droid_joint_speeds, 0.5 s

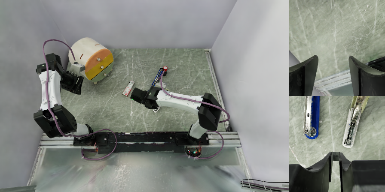R joints 63 93 70 -62 36 87, 199 -69 109, 57 -21 -80, -41 -91 -6, 12. L joints 19 81 78 -74 13 43, 245 377 178, 29 -15 -94, -42 -91 2, 52. Camera -185 -7 936, 46 -1 -89, -1 -100 1

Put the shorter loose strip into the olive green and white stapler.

[0.00, 0.12, -0.01, -0.03, -0.02, 0.25, 0.91, 0.00, 0.00, 0.00, 0.00, 0.00, 0.00, 0.39]
